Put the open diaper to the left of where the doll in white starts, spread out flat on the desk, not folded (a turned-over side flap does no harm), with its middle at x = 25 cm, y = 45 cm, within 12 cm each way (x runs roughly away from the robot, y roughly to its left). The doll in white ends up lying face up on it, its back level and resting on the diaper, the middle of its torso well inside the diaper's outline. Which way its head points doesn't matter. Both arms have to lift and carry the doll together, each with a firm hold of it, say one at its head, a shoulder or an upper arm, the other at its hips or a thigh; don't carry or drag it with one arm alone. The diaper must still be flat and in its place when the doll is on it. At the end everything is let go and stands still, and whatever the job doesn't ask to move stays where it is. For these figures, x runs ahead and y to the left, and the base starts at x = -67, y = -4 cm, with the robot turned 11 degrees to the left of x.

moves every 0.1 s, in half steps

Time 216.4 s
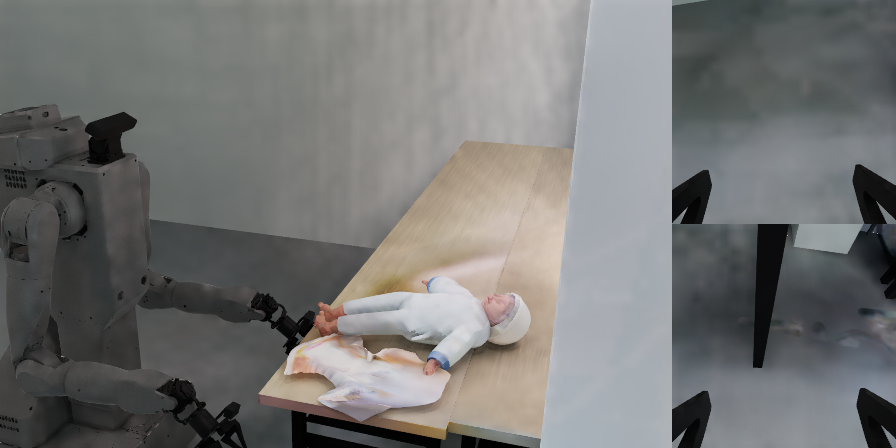C520 R433806641571560464466484407089e293776701 L481808779576561480465513407089e335776823 E500527

R495480493501500504500 L484482480504510501500
R490456483502500506500 L468466458510522503500
R491438474501500504500 L462450448511528502500
R492432467501500502500 L464450458513526502500
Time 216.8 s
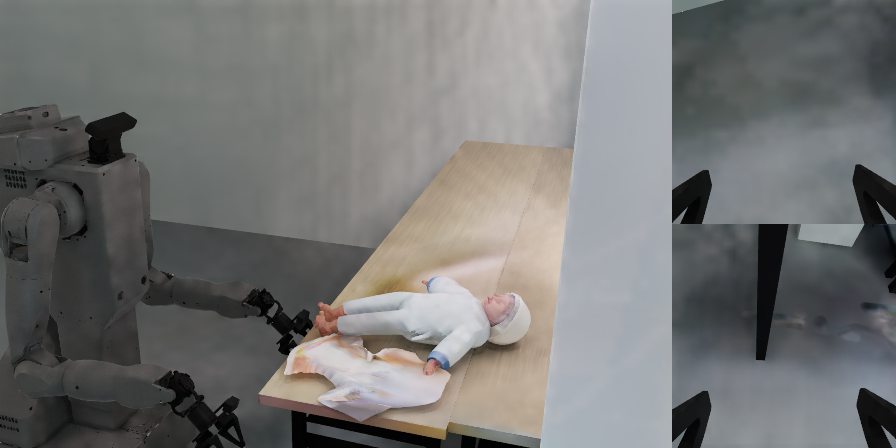C520 R431800640569565467468486406089e294776698 L475801771572564473452518414089e337775829 E500527

R490436465501502504500 L462452460515526501500
R489438470502502506500 L464452458515526501500
R491436474499500504500 L464450453513526502494
R481444471500500506500 L469446456513526502494
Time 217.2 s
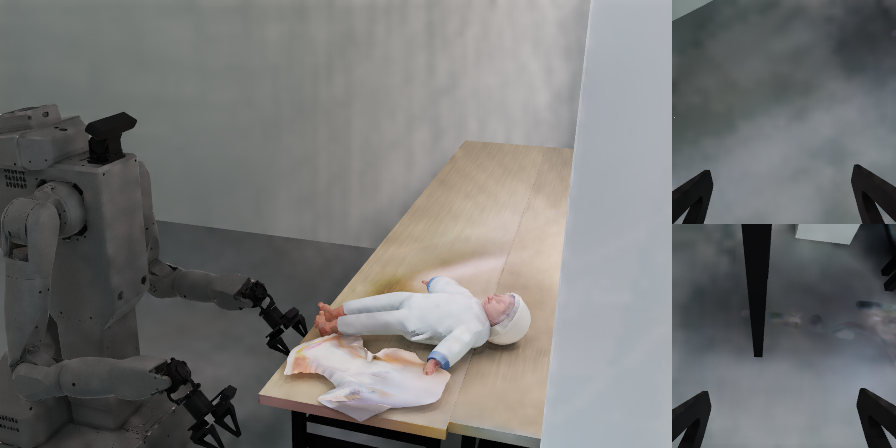C520 R430789637567567469469488406089e294774691 L467794762564569467437524426085e341773838 E500527

R491458476499502504500e442434289 L485460476506516500500
R484456474500500511500e446416266 L485462476508516499500
R478442463500500513500e453394256 L473460465511520502500
R474426456501502515500e462380250 L456450448512528504500e445538358
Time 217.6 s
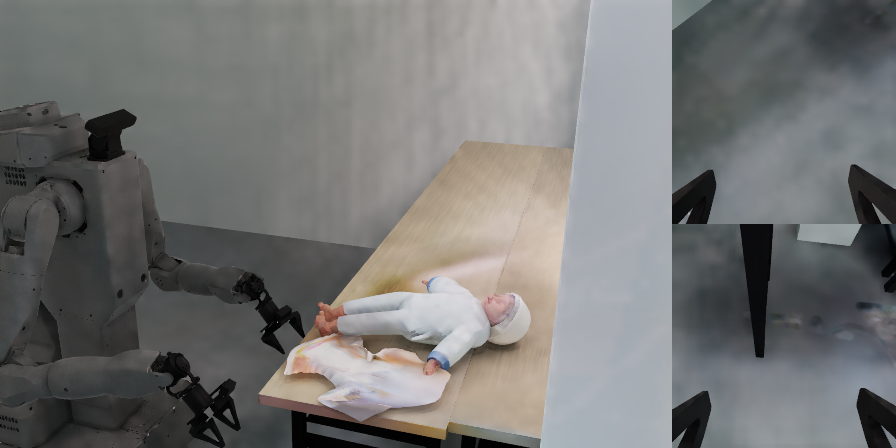C520 R430784636567568470470489405089e289767673 L463788756559572463426529439083e345770840 E500527

R472418451502502516500e470378254 L460438448511524502500e447552347
R467418448504502518500e477378262 L452436436510526505494e467556359
R463412450505500520500e481366273 L437434425513532508494e493540392
R461400444505502520500e485358285 L436430423515534507495e521530427
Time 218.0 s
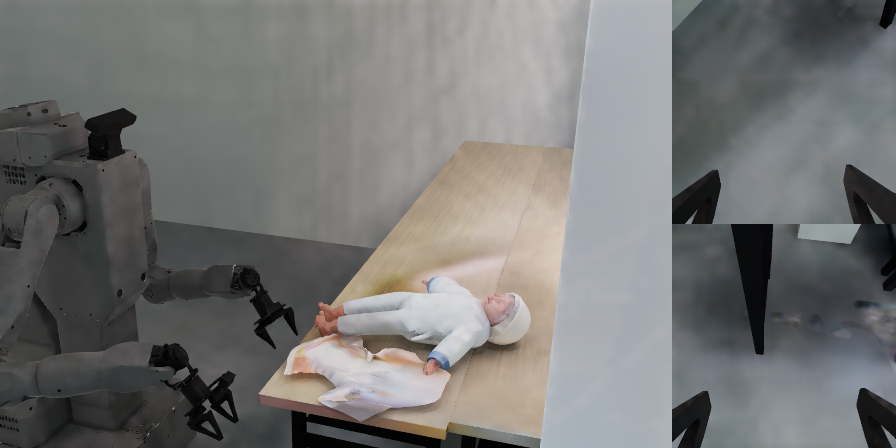C520 R429777634565571473471490405089e287757653 L456781748551577461418531453077e342773825 E500527

R460392442503502520500e489352298 L447426430515534505500e547520458
R460386440503502520500e492348312 L459426432511532502500e565516481
R460384442503502520500e494348328 L470436445510528499500e573512495
R460384442502502518500e495348344 L471446455512524498495e572508500
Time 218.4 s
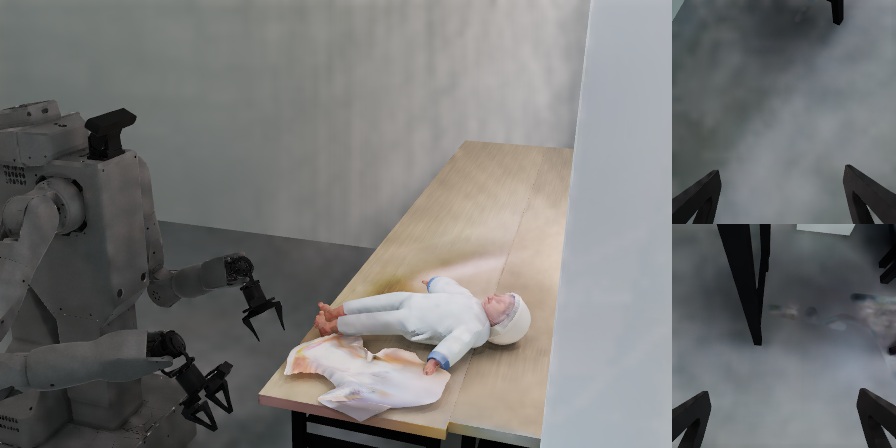C520 R426767630560576475472491404089e287742636 L447768736540582459409531474076e350772819 E500527

R465382443502502518500e497352361 L467450455511526500495e573508495
R465384444503500516495e497356378 L468448452511526500500e573506485
R470384447503500514495e498362393 L470444451511526500500e573504474
R473388448500502513500e497370408 L469444449511526500500e571502466
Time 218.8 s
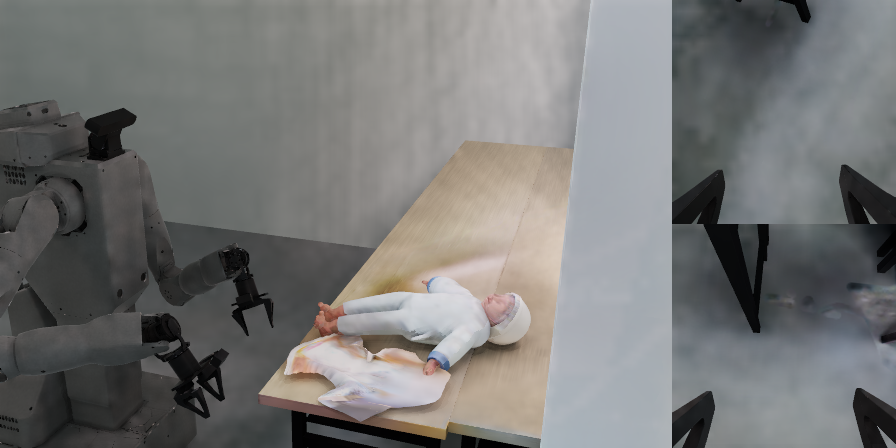C520 R422755625554581479473493404084e287724621 L440760727530587460405530495072e361769817 E500527

R476392451500502511500e498378422 L467444450510526499500e613482508
R482398455500502506500e496384442 L467446450510526499495e630448537
R487406458499500504500e494392460 L467446455513528502495e626424542
R490416461498500505500 L478442461515526499495e609406527
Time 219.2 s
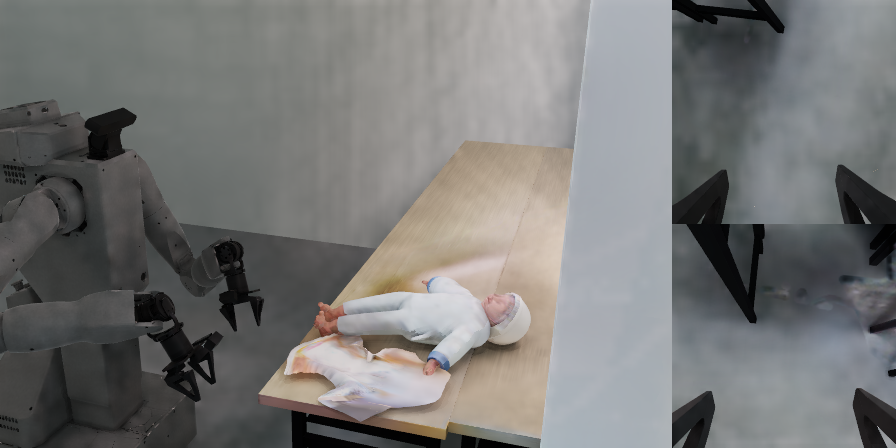C520 R419740619550585481473494404084e286704611 L432752717522590461405529514067e378761819 E500527

R490426472500500506500 L472434452515528501500e594392509
R490430478502500506500 L465430451513528502500
R491422474501500504500 L471428453513524502500
R492414467499502504500 L471428453513524502495
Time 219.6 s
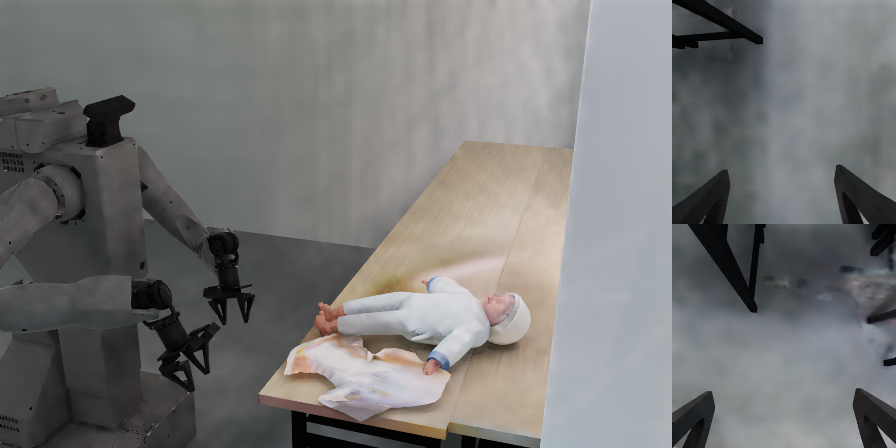C520 R417732616545588484475495403084e285689609 L424743707513593466410525535065e394742819 E500527

R493412469499502504500 L469430456513524502495
R494414472501500504500e498386484 L471428455511524502500
R494412470501500504500e498384484 L471428453511524502500
R492410467501500504500e498378482 L469432449513524502500
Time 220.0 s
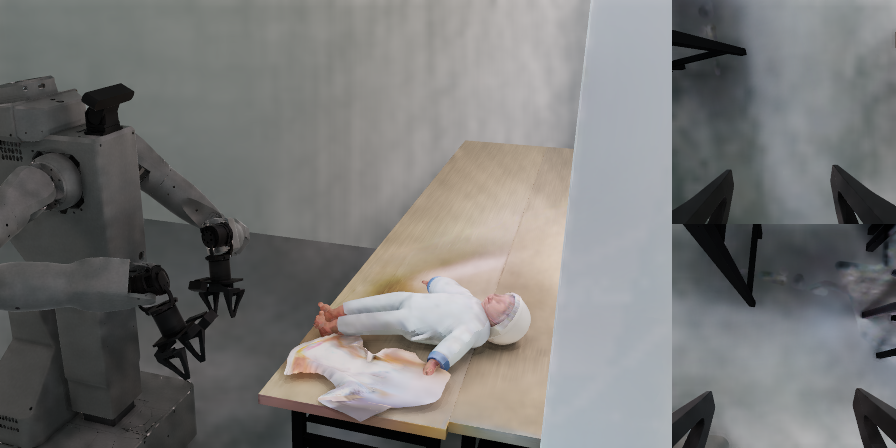C520 R415723614542590486475496403084e285674607 L418734700506596473417519552061e408723814 E500527

R489406464504500505500e498364482 L466434446513526502500
R487400458505502507500e495350480 L460430442513528502495e585378434
R481390454505502509500e494324483 L454430438513532502495e569374426
R475376447508502512495e488314485 L451428435515534501495e553366417
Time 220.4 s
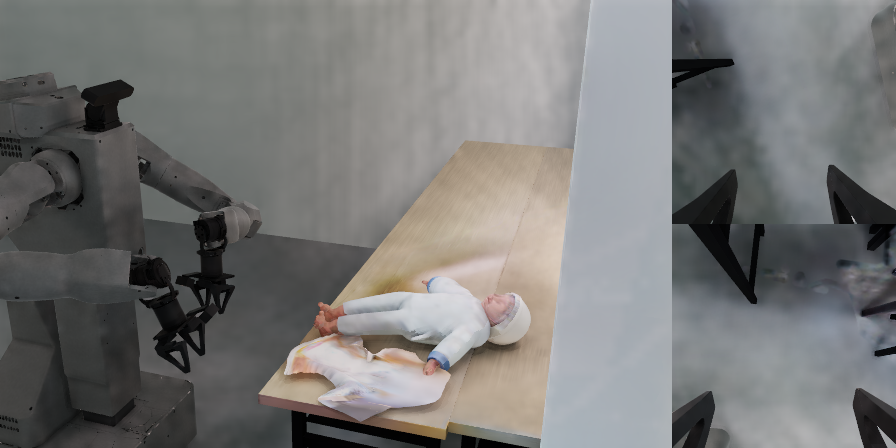C520 R415719615540591487477496403083e286666606 L412727692500598481425512565056e418707805 E500527

R472360438506508506495e481306488 L452422430515536501500e539362412
R474392439507504508500e485330488 L484454467502512499500e521414469
R469396432506508506500e480340490 L486458473500508500500
R464424434508506512500e482348492 L489486498505506502500
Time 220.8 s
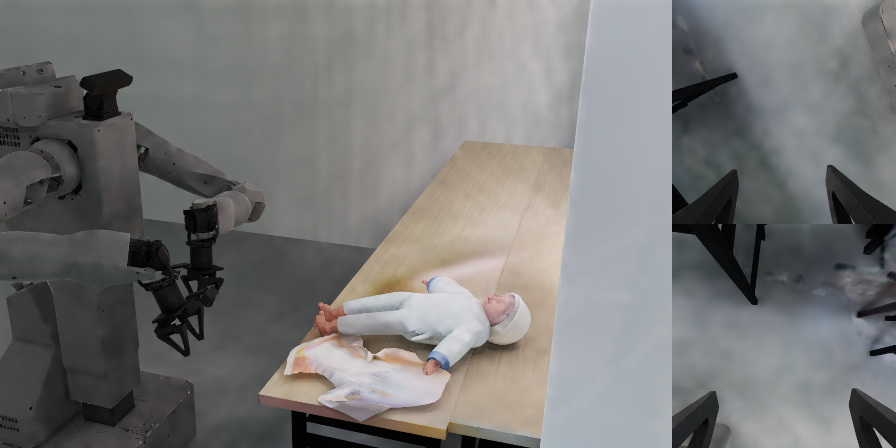C520 R416709613540591487478496403079e287654605 L409718684499599485433511574055e423690796 E500527

R462420435508508510500e476348494 L475478479510516503500e506418468
R466426434508506510500e481352494 L471468479505512502500e508414476
R465422427509508507500e477360495 L464446466507518502500
R464442430508506510500e482370496 L485450471502512499500
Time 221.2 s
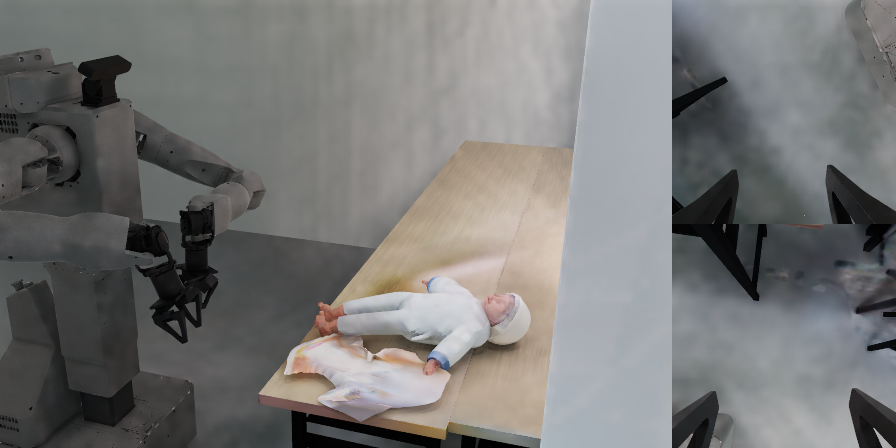C520 R415700612538592489478497402079e287641605 L406716681496599490440506580055e423678792 E500527

R462448429507508508500e478380497 L473452465507516502495e502406453
R464462434508504512500e484390497 L471470478506512504495e504412469
R468456435506506506500e482398498 L468460469510518503500
R472468440508504510500e489408500 L484452472502512499500
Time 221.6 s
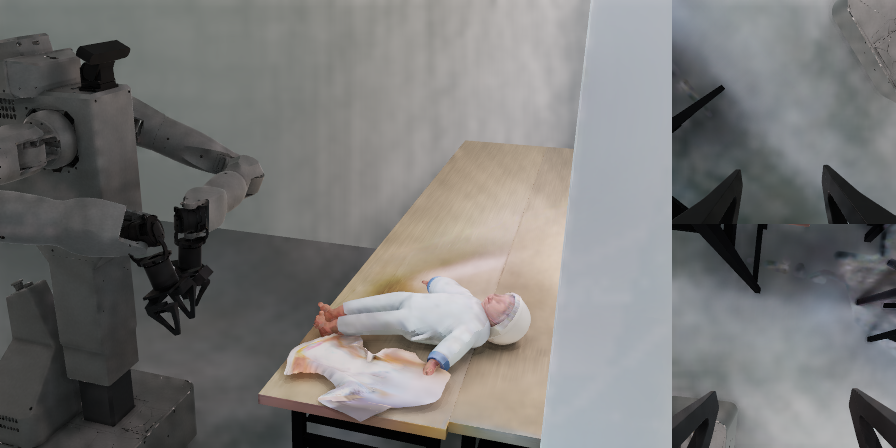C520 R412693609534594492477500403079e287628604 L402712676494600495447501585050e423666786 E500527

R477480449505502509500e491434499 L488470483502506499500
R485490459502502506500e494460500 L487486498e502468495
R497486473e496486499 L489498504e506484500
R508480493e496504499 L492496503
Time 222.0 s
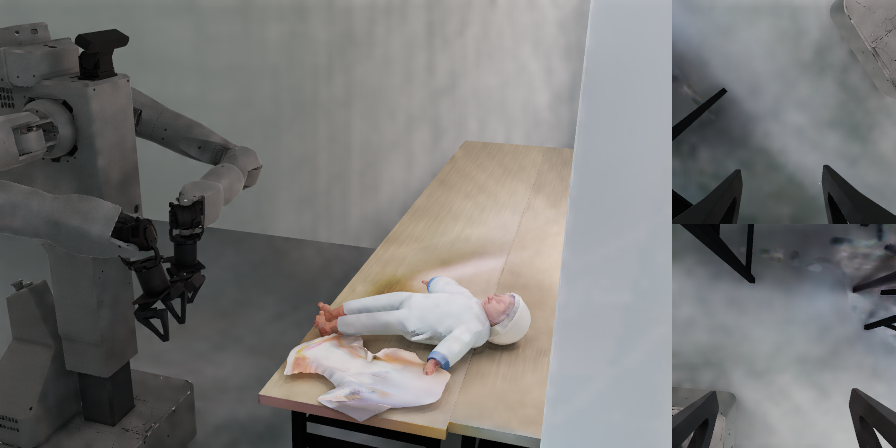C520 R408693602530595493475501403079e286619604 L400709675494600496449500586050e422659783 E500527

R508488504e496510499 L496496501
R505492502e496512499 L496498499e504504501
R505492502e496512499
R505492502e496512499 Le504506501
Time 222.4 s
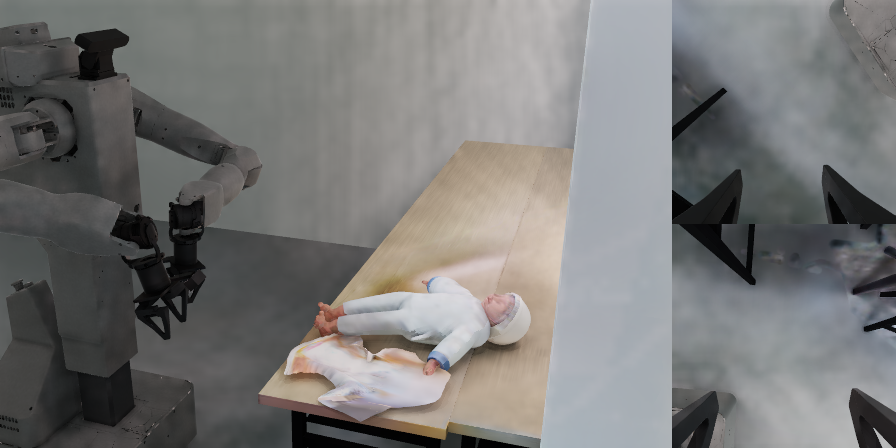C520 R409692602531595493475501403079e286619604 L400709675494600496449500586050e422659783 E500527

R503496501e496514499 Le504506501
Re494514500
Re494514500
Re494514500
Re494514500
Re494514500
B505499500
B510499500
B515498500
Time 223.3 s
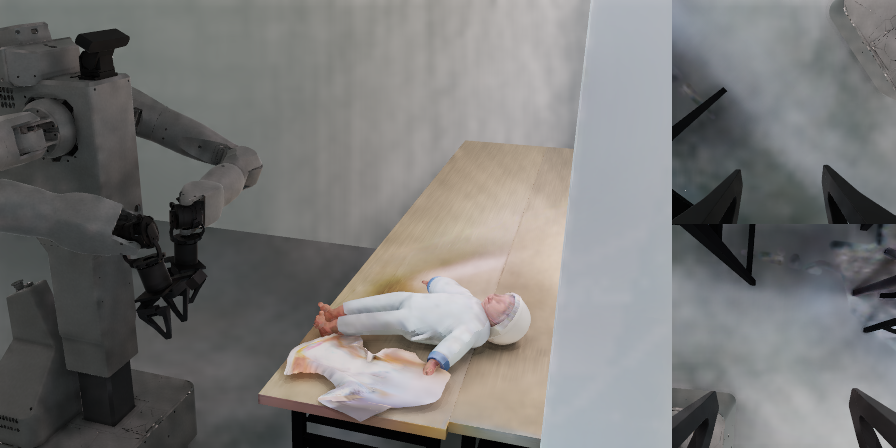C520 R410692602531595493476501403079e287619604 L400709675494600496449500586050e423659783 E500527

B518497500
B519496500
B519496500
B519496500
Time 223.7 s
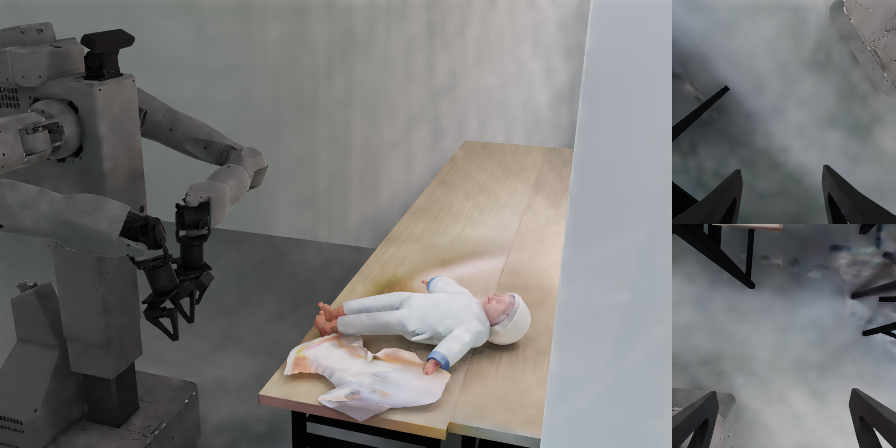C520 R414692600531595493476500403079e291619602 L405709672494600496449500586050e427659781 E500527

B519496500
B520496500
B520496500
B520496500
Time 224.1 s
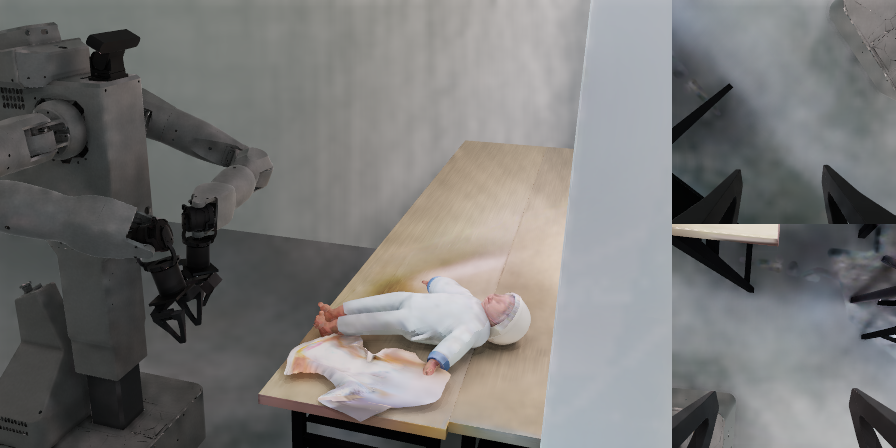C520 R418692598531595493476500403079e295619600 L409709670494600496449500586050e432659779 E500527

B519496500
B519496500
B519496500
B519496500
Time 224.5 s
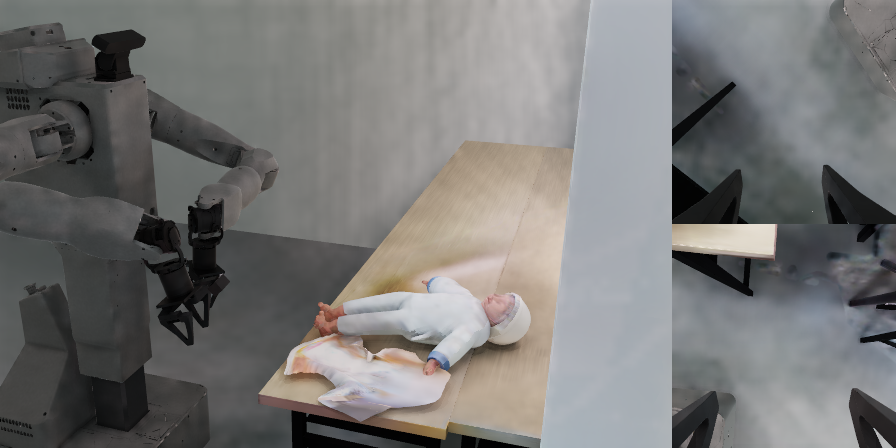C520 R423692595531595493476500403079e300619597 L413709668494600496449500586050e436659776 E500527

B519496500
B519496500
B519496500
B519496500
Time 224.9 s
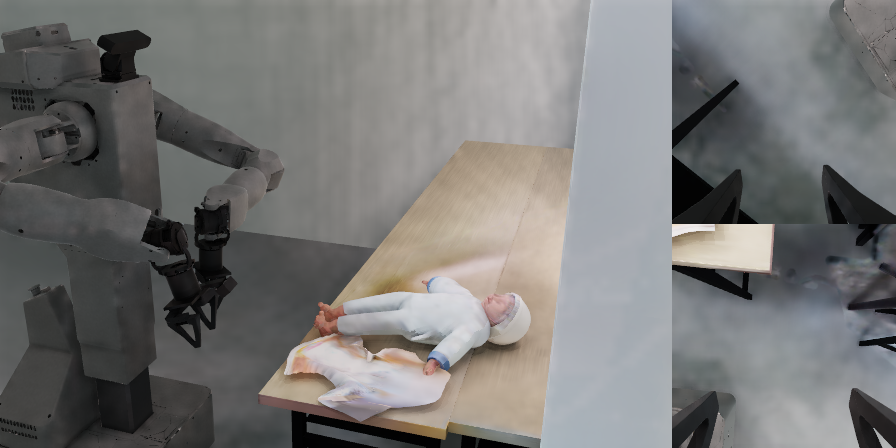C520 R427692593531595493476500403079e304619595 L417709665494600496449500586050e440659774 E500527

B519496500
B519496500
B519496500
B520496500
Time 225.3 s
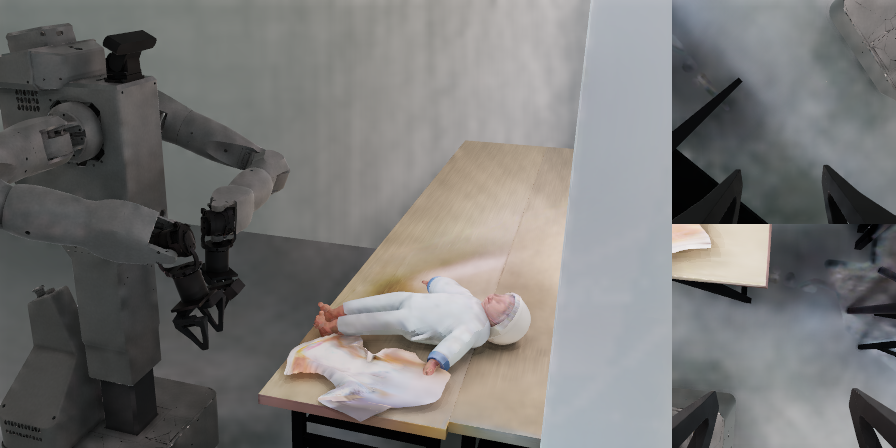C520 R431692591531595493476500403079e308619593 L421709663494600496449500586050e444659771 E500527

B520496500
B520496500
B519496500
B519496500
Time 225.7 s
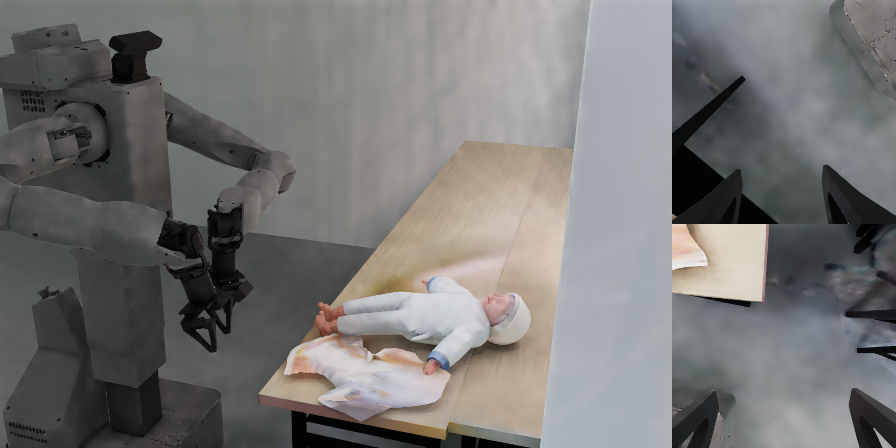C520 R435692588531595493476500403079e312619590 L426709661494600496449500586050e448659769 E500527

B519496500
B519496500
B519496500
B519496500
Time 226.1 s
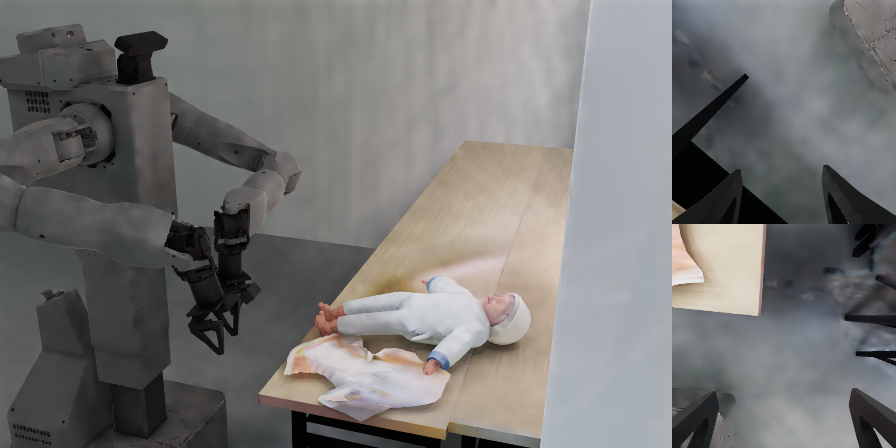C520 R439692586531595493476500403079e316619588 L430709658494600496449500586050e453659767 E500527

B519496500
B519496500
B520496500
B520496500
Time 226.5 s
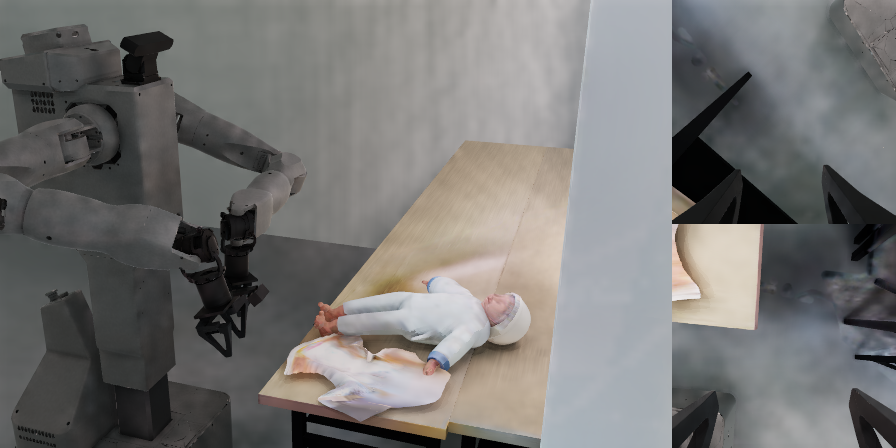C520 R443692584531595493476500403079e321619585 L434709656494600496449500586050e457659764 E500527

B520496500
B519496500
B519496500
B519496500
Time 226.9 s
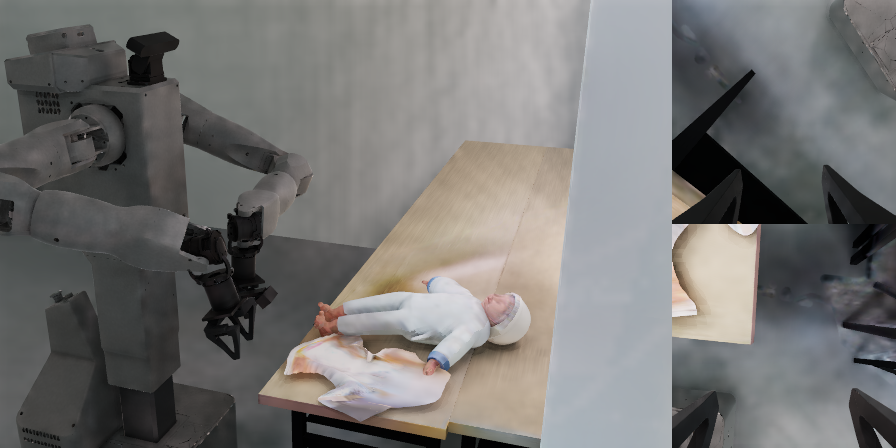C520 R448692581531595493476500403079e325619583 L438709654494600496449500586050e461659762 E500527

B519497500
B519496500
B519496500
B519496500
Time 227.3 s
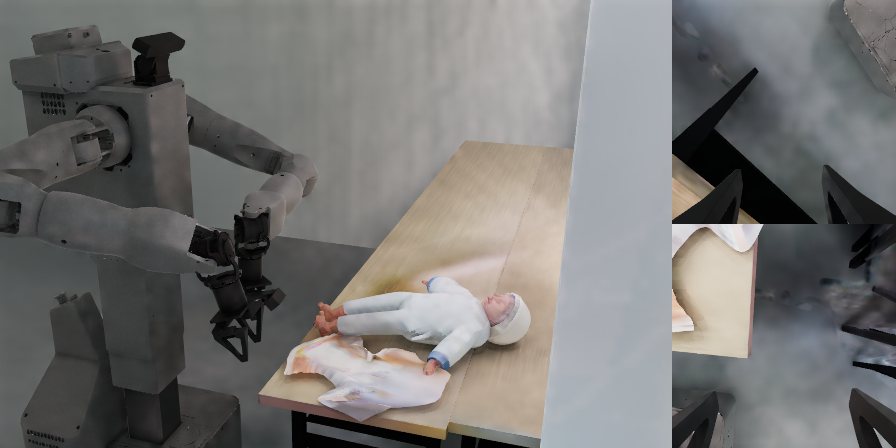C520 R452692579531595493476500403079e329619581 L442709651494600496449500586050e465659760 E500527

B519496500
B519496500
B520496500
B520496500
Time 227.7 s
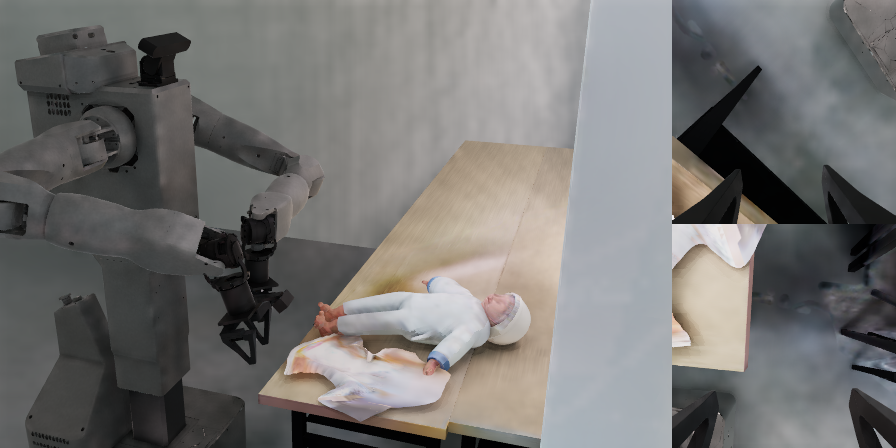C520 R456692577531595493476500403079e333619578 L447709649494600496449500586050e469659757 E500527

B520496500
B519496500
B519496500
B519496500
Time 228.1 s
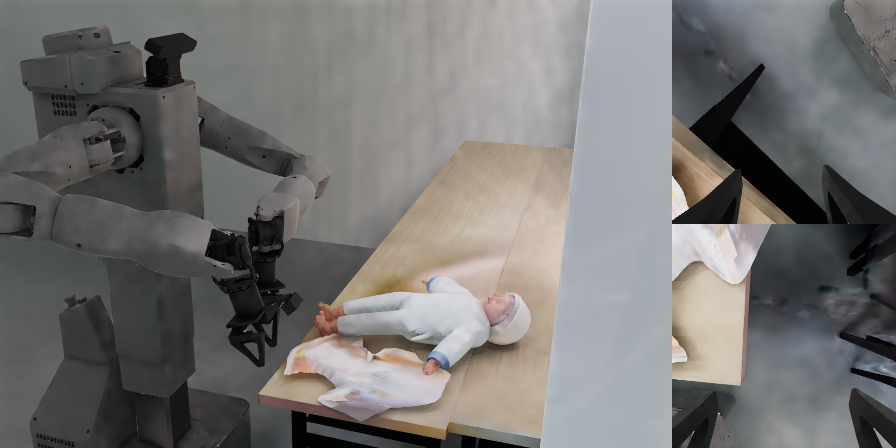C520 R460692574531595493476500403079e337619576 L451709647494600496449500586050e474659755 E500527

B519496500
B519496500
B519496500
B519496500
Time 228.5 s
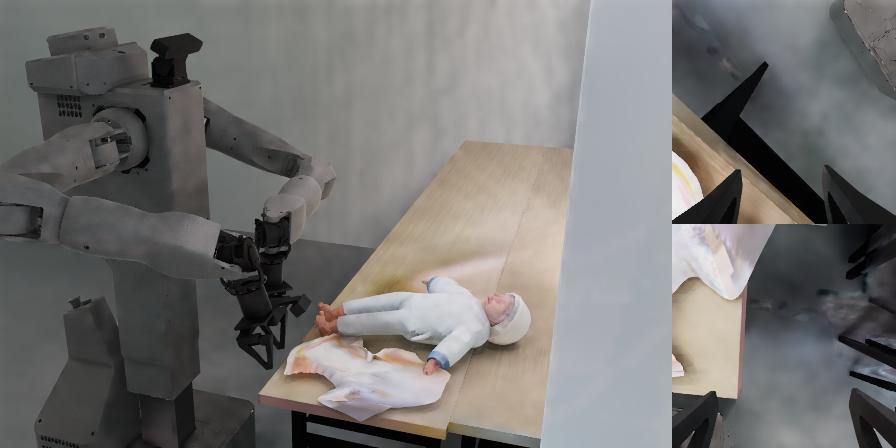C520 R464692572531595493476500403079e341619574 L454709645494600496449500586050e477659753 E500527

B519496500
B519496500
B519496500
B520496500
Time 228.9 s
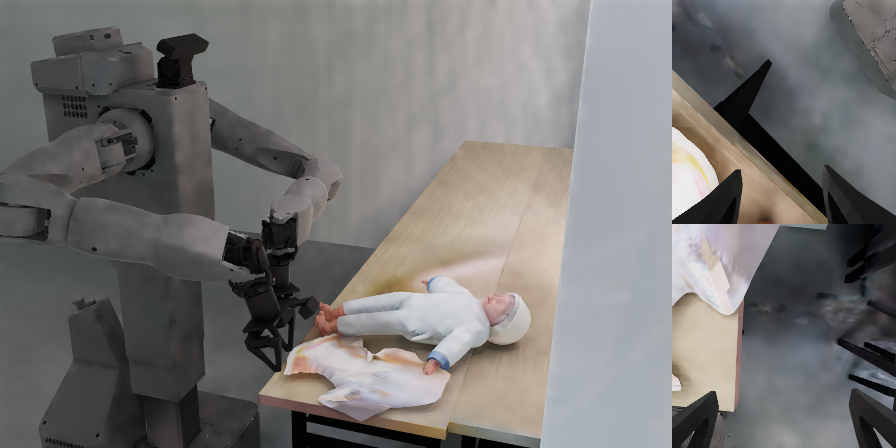C520 R469692569531595493476500403079e346619571 L459709642494600496449500586050e482659750 E500527

B520496500
B520496500
B519496500
B519496500
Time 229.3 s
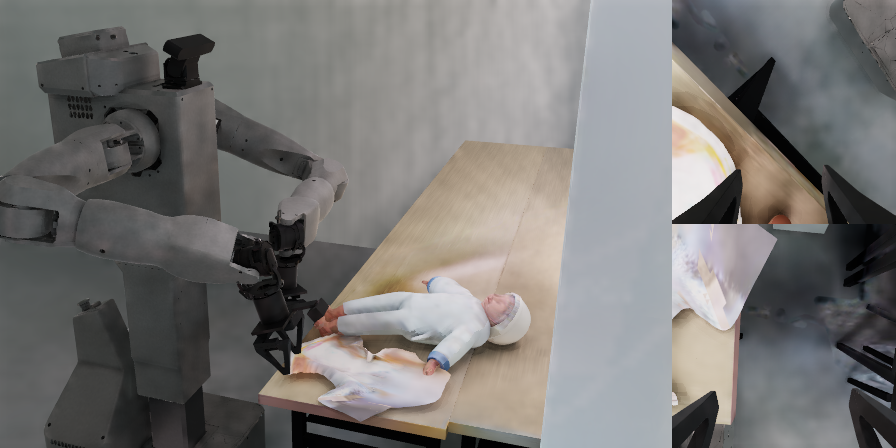C520 R473692567531595493476500403079e350619569 L463709639494600496449500586050e486659748 E500527

B519496500
B519496500
B519496500
B519496500
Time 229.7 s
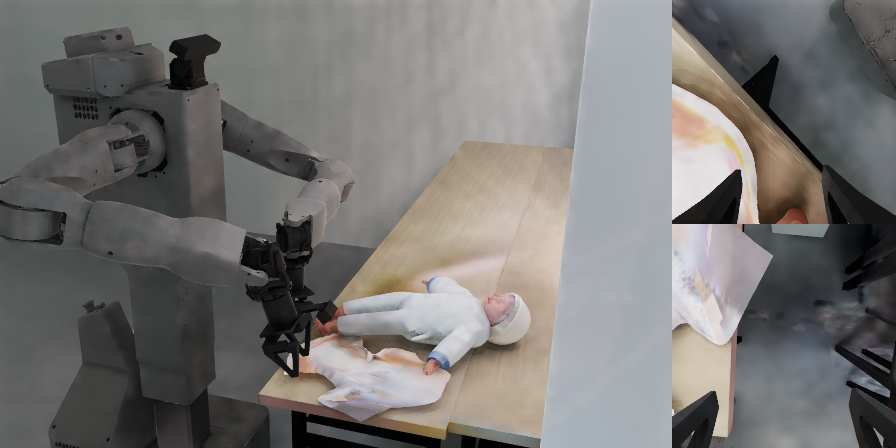C520 R477692565531595493476500403079e354619567 L468709637494600496449500586050e490659746 E500527

B519497500
B519497500
B520496500
B520496500
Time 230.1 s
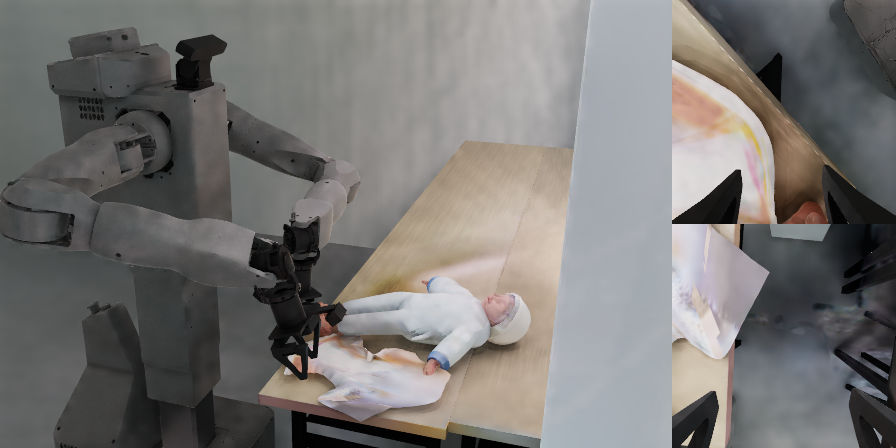C520 R481692563531595493476500403079e358619565 L472709635494600496449500586050e495659743 E500527

B520496500
B520496500
B519496500
B514497500
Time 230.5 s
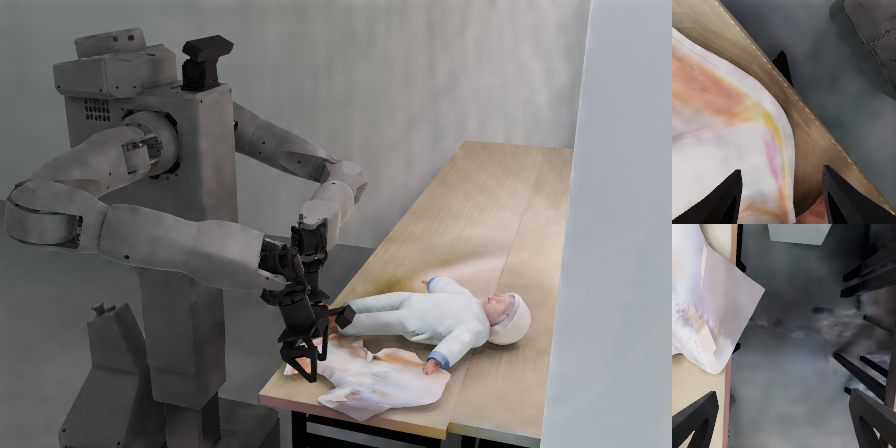C520 R486692560531595493476500403079e362619562 L476709633494600496449500586050e499659741 E500527

B509498500
hold
hold
hold
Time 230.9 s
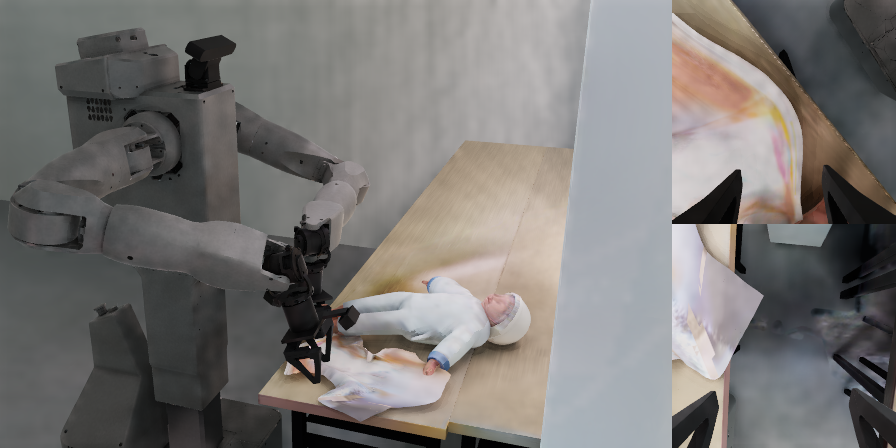C520 R487692560531595493476500403079e364619561 L477709632494600496449500586050e500659740 E500529

hold
E499625
E499625
E500583
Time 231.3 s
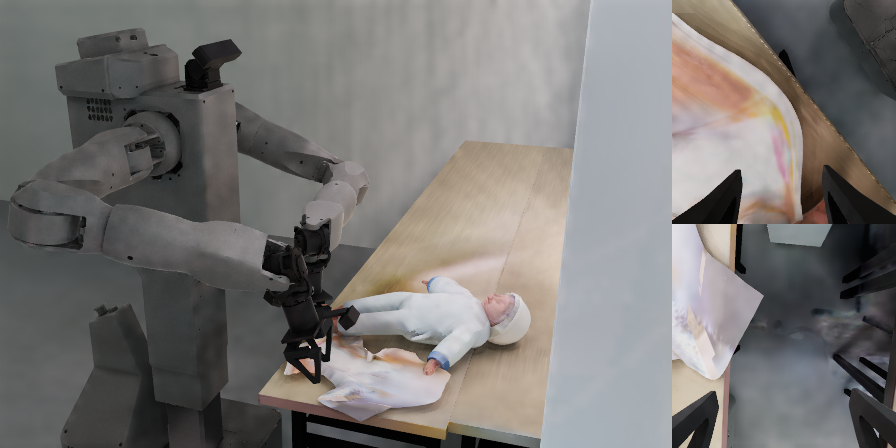C520 R487692560531595493476500403079e364619561 L477709632494600496449500586050e500659740 E500548

E500521
hold
hold
L499504503
L499510503500496500500
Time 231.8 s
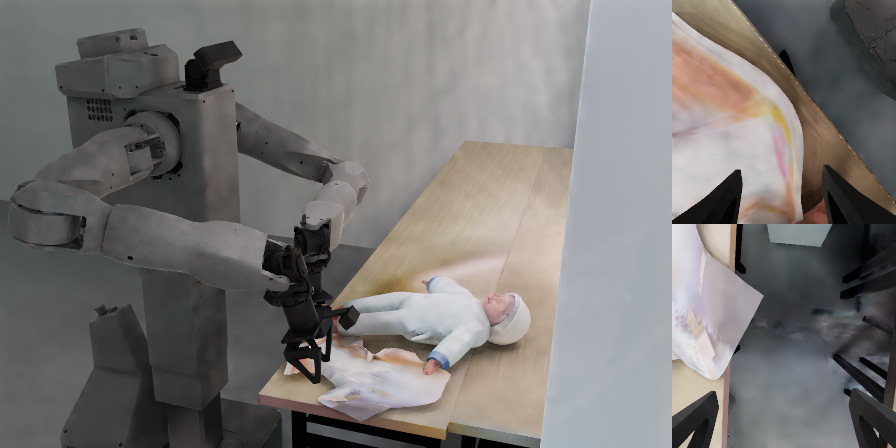C520 R487692560531595493476500403079e364619561 L478709632494600496449500586050e500659740 E500552

L499514503
L499514504500496500500e506490506
L496518506501496502500e506490506
L499516509501496502500
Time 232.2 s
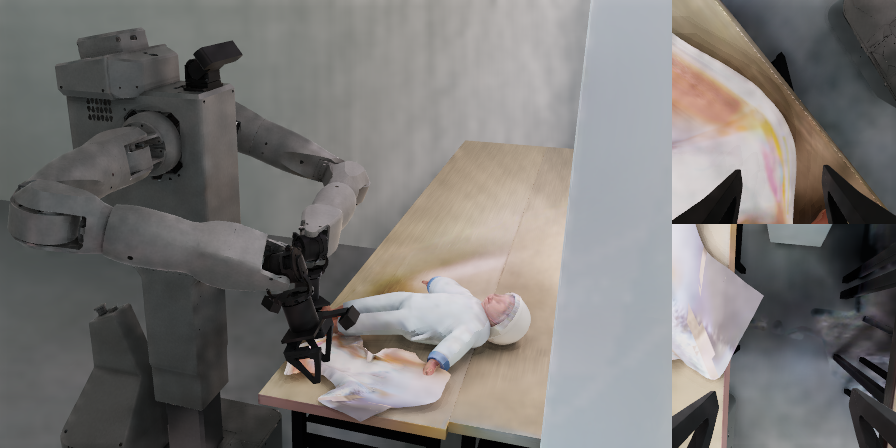C520 R487692560531595493476500403079e364619561 L476713633493600496447500585050e500659741 E500552

L506510504499494498500
L504512505
L499514504500496500500
L498516505501496502500
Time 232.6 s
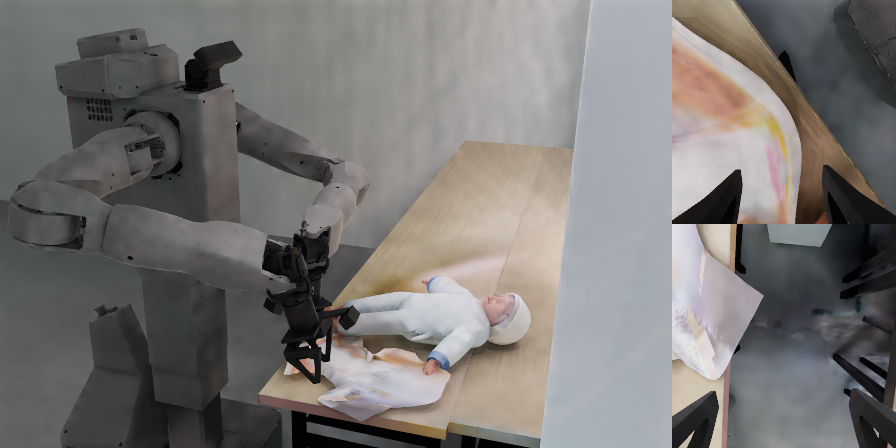C520 R487692560531595493476500403079e364619561 L477715633494600495445501583050e500660742 E500552

L498518507501494502500
L500518506
L502518506500496500500e500504506
L501516504
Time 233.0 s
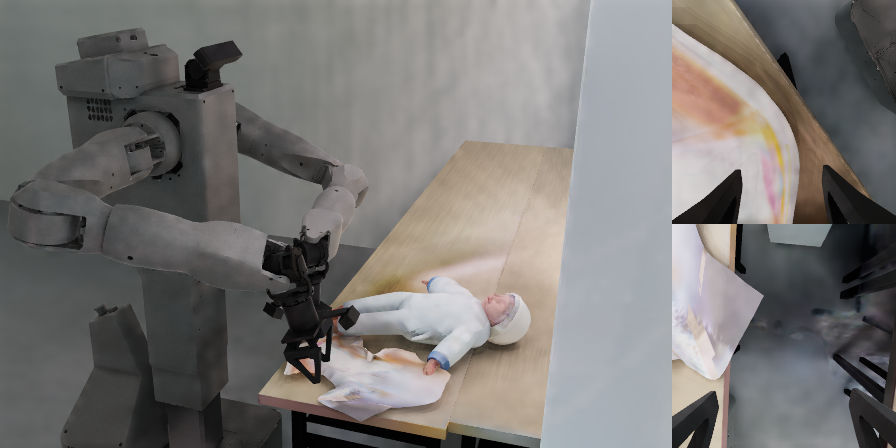C520 R487692560531595493476500403079e364619561 L476718633494600494443501582050e499661743 E500552

L499516504502496499500
L499516504
L501516504
L497520503
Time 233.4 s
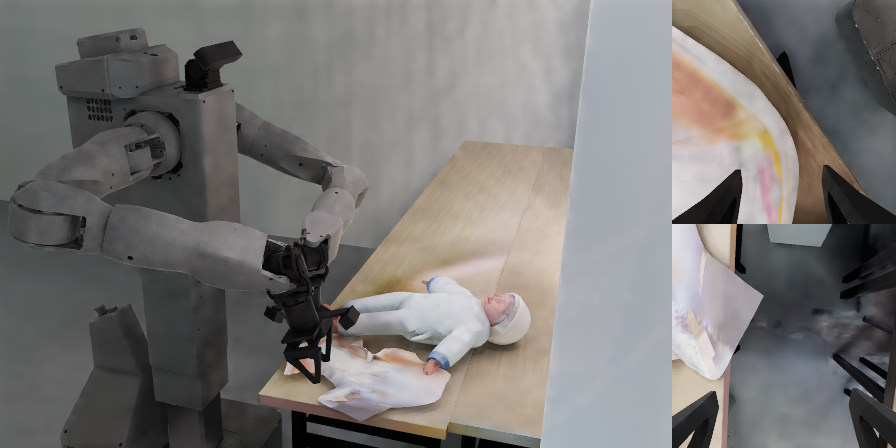C520 R487692560531595493476500403079e364619561 L476720633494600495441501581050e499662743 E500552

L499516503
L499516503
L501516502
L501514502e489518504
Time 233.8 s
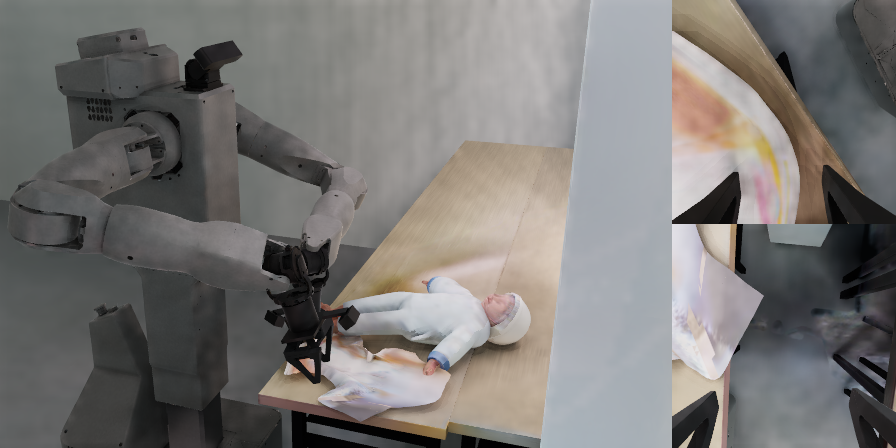C520 R487692560531595493476500403079e364619561 L477723634494600495441501581050e498664743 E500552

L499516503e489520504
L494520502
L497518503
L498522505
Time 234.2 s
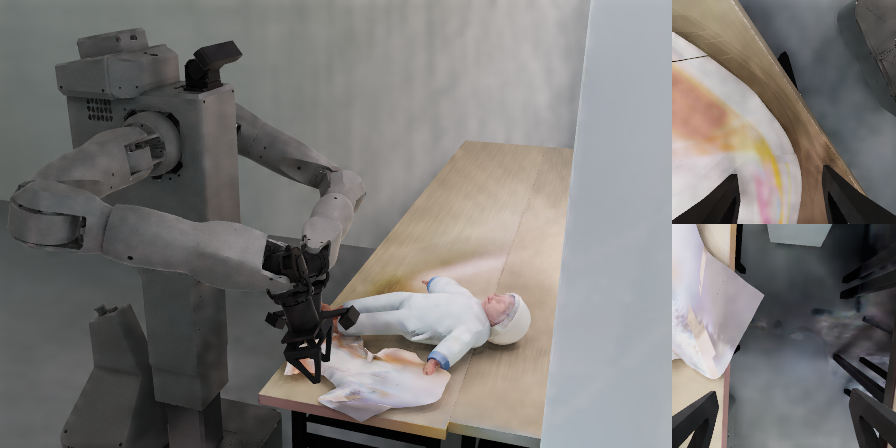C520 R487692560531595493476500403079e364619561 L477723633494600494441501581050e497666743 E500552

L500500500
L500500500
hold
L501504502
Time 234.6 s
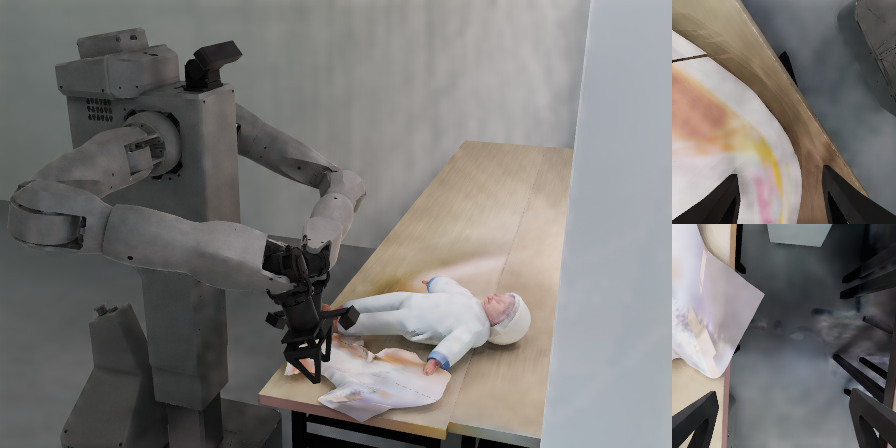C520 R487692560531595493476500403079e364619561 L477723633494600495441501580050e497666743 E500552

L501504502
L501504502
L501504502500500500460
L501504502500500500460
L496502506501500502463
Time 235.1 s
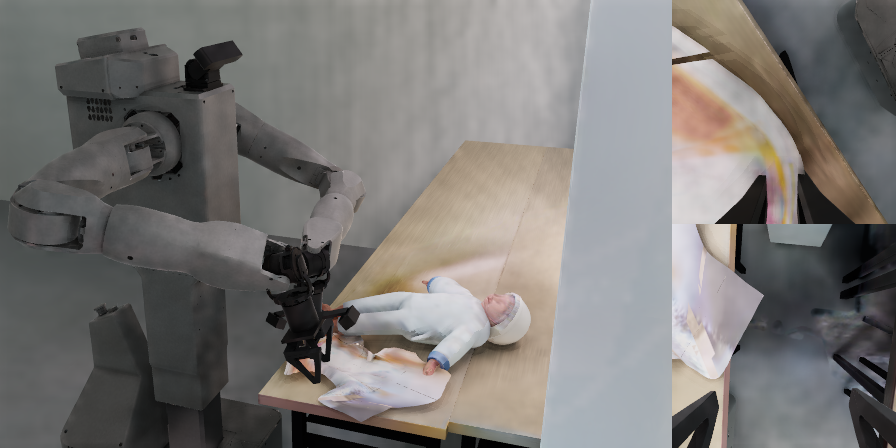C520 R487692560531595493476500403079e364619561 L477723633494600495441500581013e497666743 E500552

L498502501498500501483
L500502500499500498492
L498500501500500500492
L498500501500500500492
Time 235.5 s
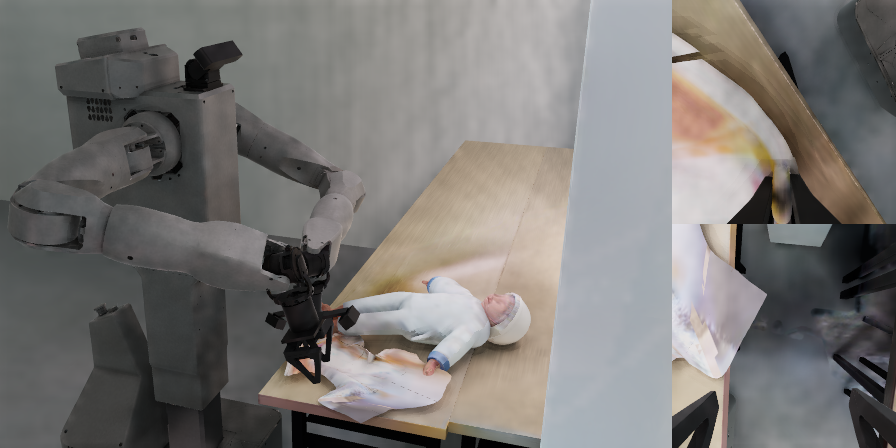C520 R487692560531595493476500403079e364619561 L477723633494600494441501581009e497666743 E500552

L505456490491500493492
L514412480483500487492
L517400477474500482492
L527406475468498475492
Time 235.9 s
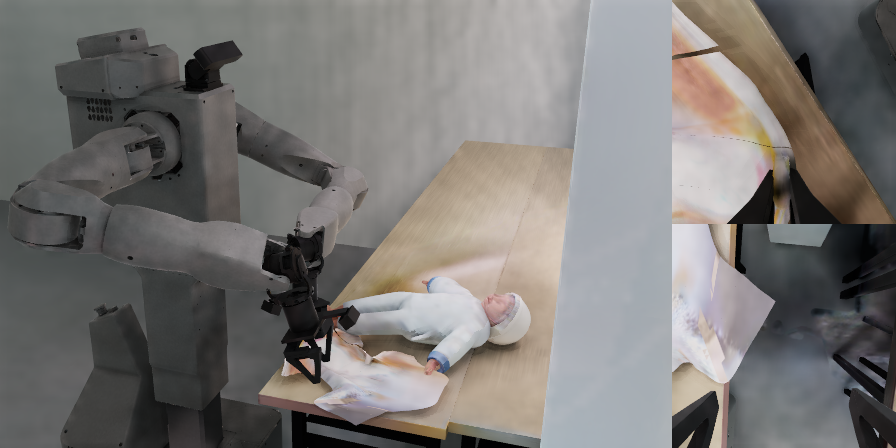C520 R487692560531595493476500403079e364619561 L478712630503598482442516580009e499664745 E500552

L524424483468498475492
L516438490471500478492e497516533
L512440492472500480492e490526531
L511440488470498481492
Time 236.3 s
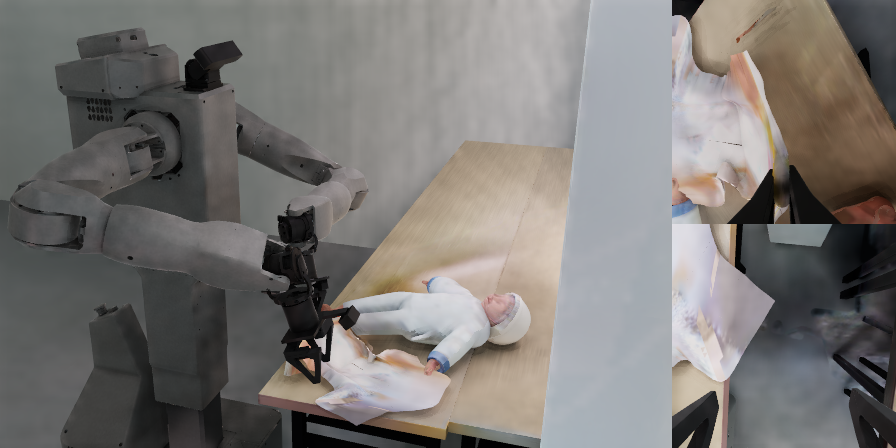C520 R487692560531595493476500403079e364619561 L481701626519590462447542574009e499666751 E500552

L509440490470498481492
L513434489469500479492
L513432489469500479492e481534524
L514434491469498479492e474544522
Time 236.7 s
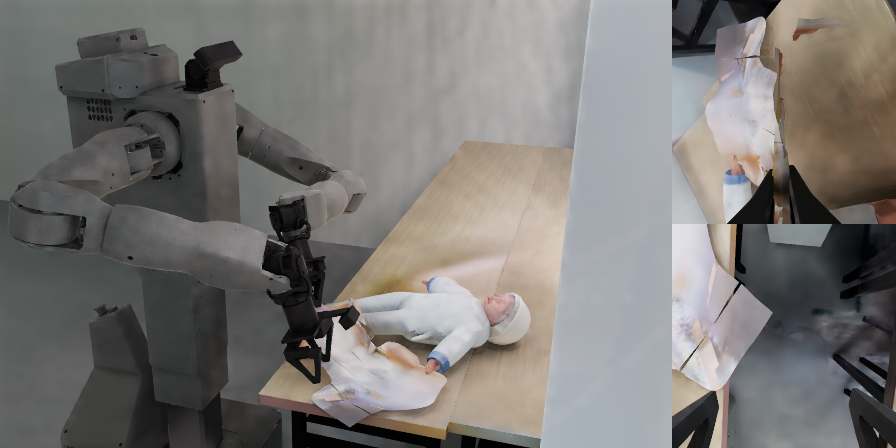C520 R487692560531595493476500403079e364619561 L483690624531578446455562564009e498669755 E500552

L506444492470500481492
L501452496472500482492
L509442495469500479492e465548521
L509440495469500479492e455558518
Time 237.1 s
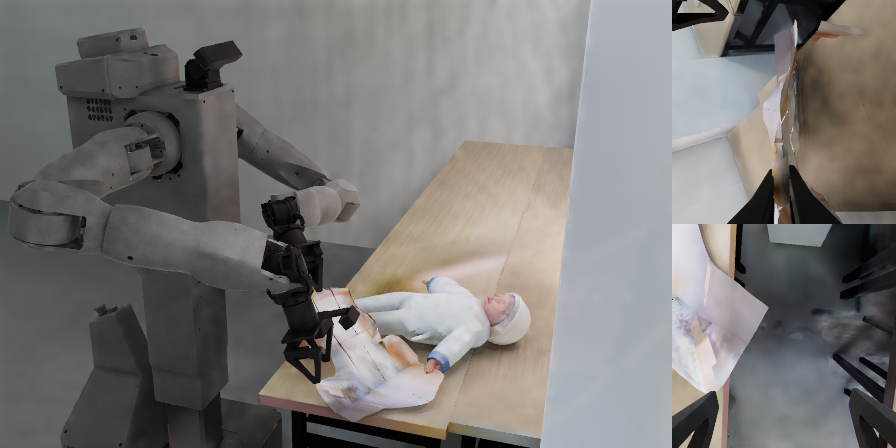C520 R487692560531595493476500403079e364619561 L485678622542557430467582547009e492678759 E500552

L505442496469500479492
L501450497470500481492
L502466499483500489492e469534509
L507478502494498496492e477522500
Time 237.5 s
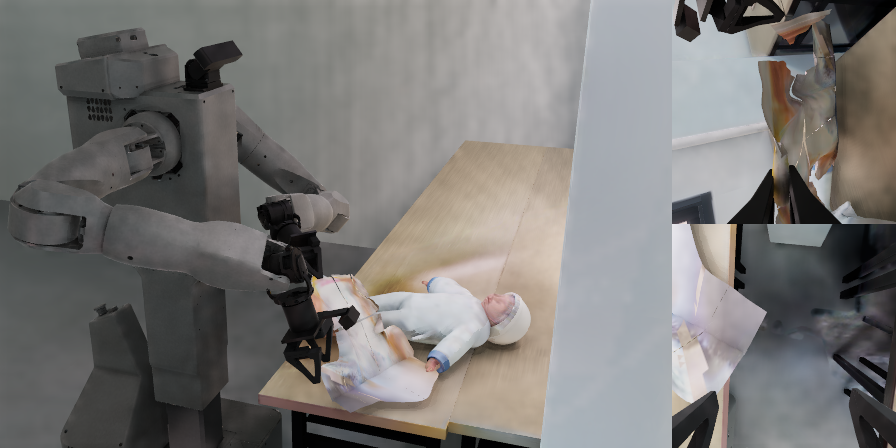C520 R487692560531595493476500403079e364619561 L486672621548541422477591533009e486686762 E500552

L503488501
L497490497
L503484497
L504484499
